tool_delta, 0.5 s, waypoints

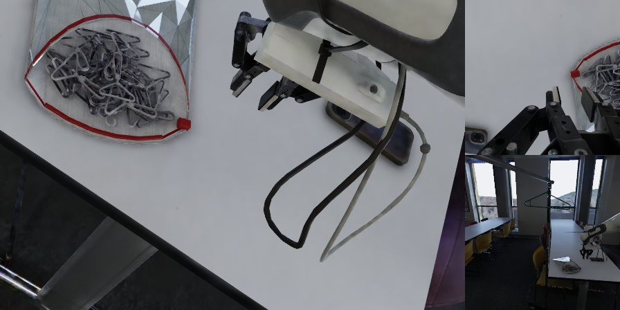R 322 549 443, 2 100 0, -97 2 25, 31. Camera 696, 41 76 50, 88 -47 0

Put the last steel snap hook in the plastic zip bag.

R512500494498501498499
